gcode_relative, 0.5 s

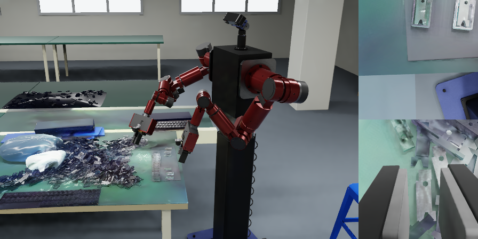R 529 -165 44, 50 27 -82, 48 -88 0, 13. L 410 237 117, 32 -11 -94, -31 -95 0, 70. Camera 953 1674 855, -33 -88 -34, -94 35 0

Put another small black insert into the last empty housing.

T1 G91 G1 X9.7 Y3.4 Z-16.8 A-0.2 B-0.1 C0.1 S12.9
T2 G91 G1 X0.0 Y0.0 Z0.0 A0.0 B0.0 C0.0 S70.2
